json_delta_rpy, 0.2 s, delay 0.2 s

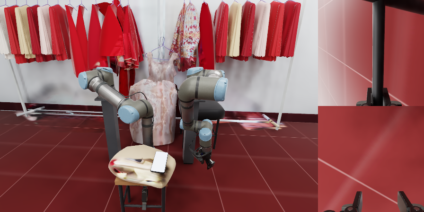R -297 -418 223, 16 -13 -98, 83 55 7, 53. L -584 -6 156, -79 -1 -61, 61 1 -79, 15. Camera -1245 -116 1074, 92 3 -38, 4 -100 0

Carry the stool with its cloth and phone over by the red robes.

{"right": {"grip": 0.61}, "left": {"position": {"x": 0.0, "y": -0.4, "z": 10.4}, "rotation": {"roll": -0.3, "pitch": -0.3, "yaw": -0.4}, "grip": 0.00}}
